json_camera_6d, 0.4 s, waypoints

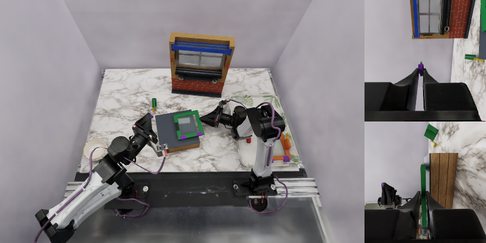R 107 -15 1006, -93 -29 24, 8 48 87, 10. L -133 -17 772, 56 -71 42, -1 51 86, 9. Camera 949, 0 -50 -87
{"right": {"position": [0.107, -0.015, 1.006], "rotation": [0.367, -0.830, 0.421, 0.079, 0.478, 0.875], "gripper": 0.010}, "left": {"position": [-0.133, -0.017, 0.772], "rotation": [0.826, 0.490, -0.280, -0.009, 0.507, 0.862], "gripper": 0.009}}

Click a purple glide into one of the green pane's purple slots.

{"right": {"position": [0.107, -0.014, 1.009], "rotation": [0.367, -0.830, 0.421, 0.079, 0.478, 0.875], "gripper": 0.025}, "left": {"position": [-0.133, -0.017, 0.772], "rotation": [0.826, 0.490, -0.280, -0.009, 0.507, 0.862], "gripper": 0.000}}
